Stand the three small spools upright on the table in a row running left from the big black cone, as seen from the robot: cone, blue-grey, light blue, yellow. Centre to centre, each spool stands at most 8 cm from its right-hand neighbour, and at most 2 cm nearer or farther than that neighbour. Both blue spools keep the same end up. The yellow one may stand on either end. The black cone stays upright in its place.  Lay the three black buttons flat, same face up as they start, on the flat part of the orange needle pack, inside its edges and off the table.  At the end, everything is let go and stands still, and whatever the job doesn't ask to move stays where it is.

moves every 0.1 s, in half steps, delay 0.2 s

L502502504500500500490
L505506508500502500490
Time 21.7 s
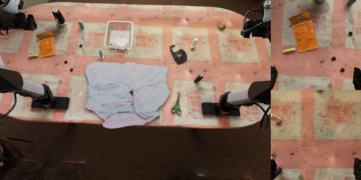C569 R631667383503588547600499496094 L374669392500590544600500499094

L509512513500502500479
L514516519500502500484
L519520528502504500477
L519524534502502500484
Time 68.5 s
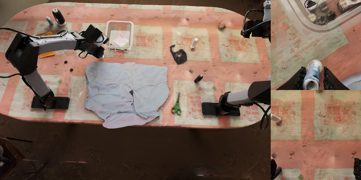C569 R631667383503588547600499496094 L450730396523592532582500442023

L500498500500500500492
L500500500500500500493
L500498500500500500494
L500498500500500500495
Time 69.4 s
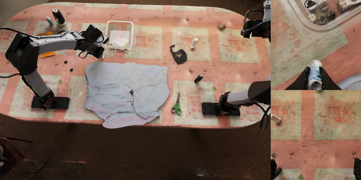C569 R631667383503588547600499496094 L450730396523592532582500442014

L444420524504486498500
L426428527504484498500
L426446521502486498500
L426460519500486498500
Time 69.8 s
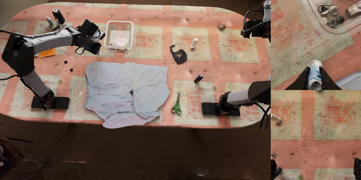C569 R631667383503588547600499496094 L443722400520592534586500449014

L426466519500488498500
L420470520500488500500
L443474512502494500500
L443478510502494500500
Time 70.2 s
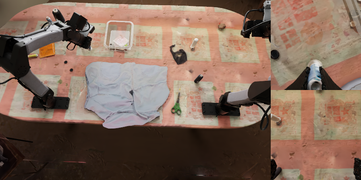C569 R631667383503588547600499496094 L431720405517592536591500458014

L437478510502492500500
L423480514500488498500
L438482508500492500500
L442484508500494500500
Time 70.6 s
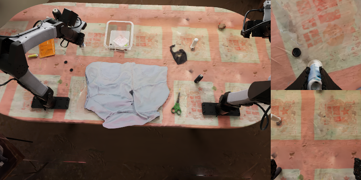C569 R631667383503588547600499496094 L419718410514592538594500467014

L441484510500494500500
L427482517502490498500
L441482514502492500500
L445482517502494500500
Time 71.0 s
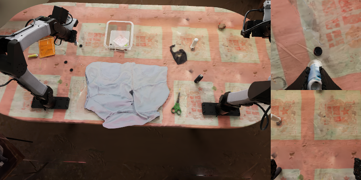C569 R631667383503588547600499496094 L410718412511592538596500473014

L444480524502494500500
L433480533502490498500
L446484527502492500500
L450492525500492500500
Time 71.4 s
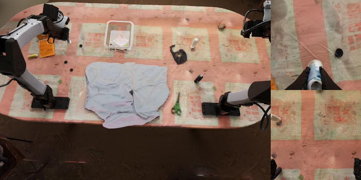C569 R631667383503588547600499496094 L397717417507591540599500483014

L446496527498492498500
L431494539500488498500
L445492530500492500500
L449492529500494500500
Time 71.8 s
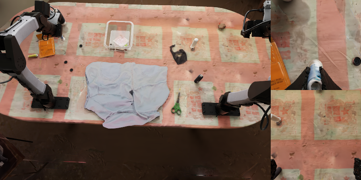C569 R631667383503588547600499496094 L387717421504592540600499491014

L449492535500492500500
L436494544500488498500
L447496531498492498500
L449498531498492498500
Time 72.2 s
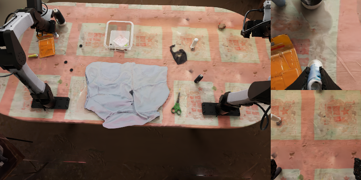C569 R631667383503588547600499496094 L377717427501591541600500499014

L449498537498494498500
L440498548500492498500
L453500533498494500500
L453502533498496500500
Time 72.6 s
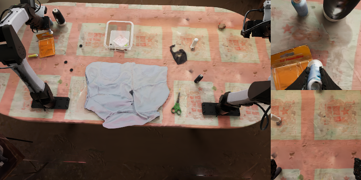C569 R631667383503588547600499496094 L368718434498591541600499506014

L454502541498498498500
L443504556498496500500
L458504538
L462508538
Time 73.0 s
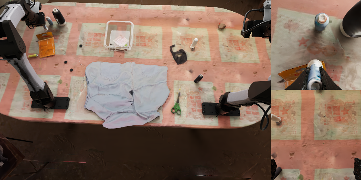C569 R631667383503588547600499496094 L359718442496591542599500511014

L464510544
L458512560
L461524550496504498500
L469530535494502497500
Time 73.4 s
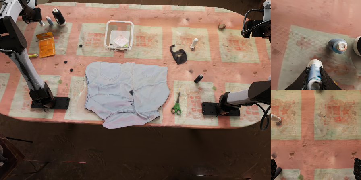C569 R631667383503588547600499496094 L352719451494590542599500513014

L482528526494504497500
L494518517494504497500
L499520508496506496500
L500522500496504496500
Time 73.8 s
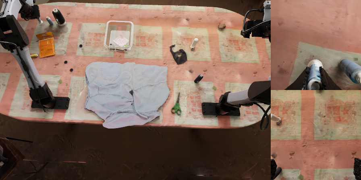C569 R631667383503588547600499496094 L347723457494591541599500514014

L500526500498504498500
L500530500
L500530502
L500532502
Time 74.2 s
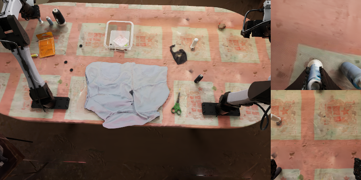C569 R631667383503588547600499496094 L347725457495591541599500514014

L498534502
L500538502
L500534502
L498526504
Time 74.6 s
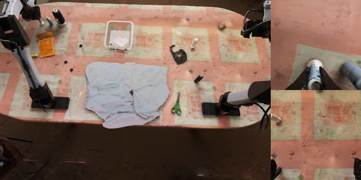C569 R631667383503588547600499496094 L347727457495592540599500513014

L498522504
L498520502
L498520502
L500520500
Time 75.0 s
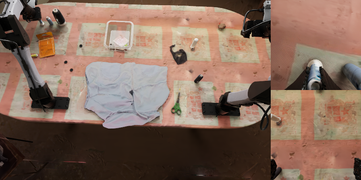C569 R631667383503588547600499496094 L347728457495591540599500513014

L500520500
L500514500
L500504502
L502504500
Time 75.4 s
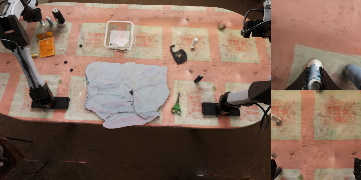C569 R631667383503588547600499496094 L347730458495591540599500512014

L502504500
L502504500
L502504498
L502504498
L502504500
L502504498
L500504498
L500504498
L500504498498500498522
L500504498498500498522
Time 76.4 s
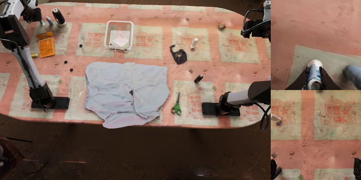C569 R631667383503588547600499496094 L347730458496591540599500512014

L500500500498500500513
L500484500
L498478502
L498478502
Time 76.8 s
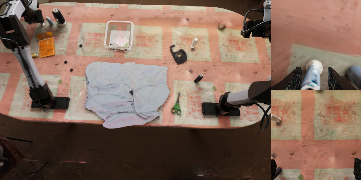C569 R631667383503588547600499496094 L347733457497592538599499512035

L500460496
L501442490
L500414482
L500384476504496502500
L497374470504488502500
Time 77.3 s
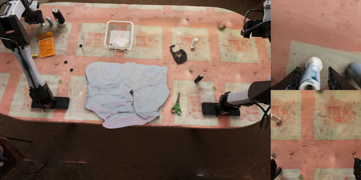C569 R631667383503588547600499496094 L348733455497593535599498512035

L494376464502480502500
L494408454494468501500
L491440447486458499500
L488462441480450496500
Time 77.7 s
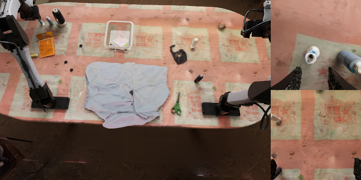C569 R631667383503588547600499496094 L348720452497593536599497516035

L488468439478446496500
L488470439480446496500
L490480439477444494500
L490490435475444492500
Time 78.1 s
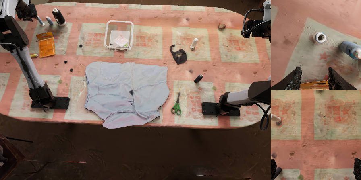C569 R631667383503588547600499496094 L347717447494596527594496535035

L490490437475444490500
L488500435473444489500
L487510433471444487500
L489516431470444485500
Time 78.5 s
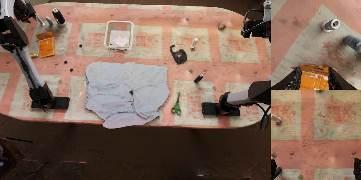C569 R631667383503588547600499496094 L347713440494598517581495558035

L495516430472444483500
L497514432474444480500
L500512434476444480500
L504512435478446476500
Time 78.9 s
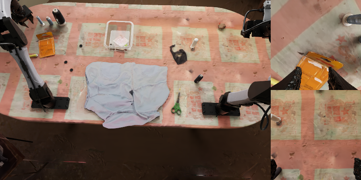C569 R631667383503588547600499496094 L345714433497600507566497575035

L507512433478446476500
L511514431477446472500
L513510430479446472500
L513498432485448473500
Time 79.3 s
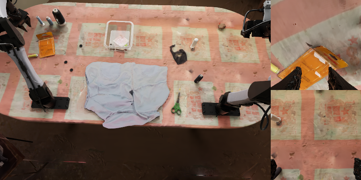C569 R631667383503588547600499496094 L343717425507600500542497591035

L514490434487448473500
L512478441494448477500
L509474449498448478500
L509480451500446478500
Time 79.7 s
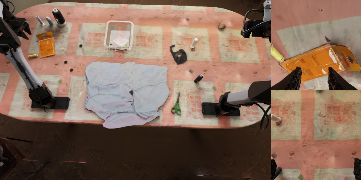C569 R631667383503588547600499496094 L343721416522597495519501598035

L508484455504446478500
L507494449504450480500
L505500447506456481500
L504496463505470487500
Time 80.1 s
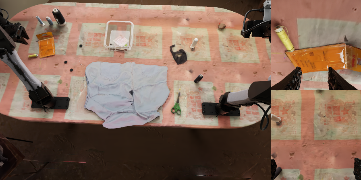C569 R631667383503588547600499496094 L343722407533594500493502600035

L503498472505480493500
L504502478506488497500
L507504471504490498500
L507500473504492498500
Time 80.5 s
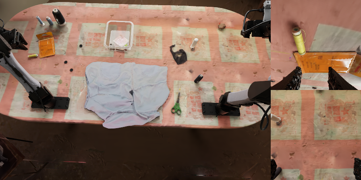C569 R631667383503588547600499496094 L342725402538592505482502598035

L502496476504492500500
L502496480504494500500
L504496483
L507496485
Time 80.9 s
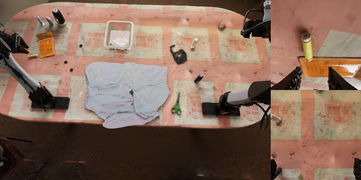C569 R631667383503588547600499496094 L342728398539592507479502598035

L506498483
L507494485
L507490487
L507484489
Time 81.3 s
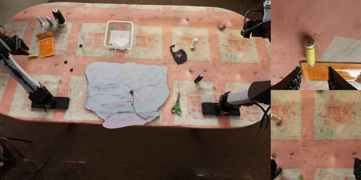C569 R631667383503588547600499496094 L342730397539592507477502597035

L509482491
L509482489
L509482489
L507486491
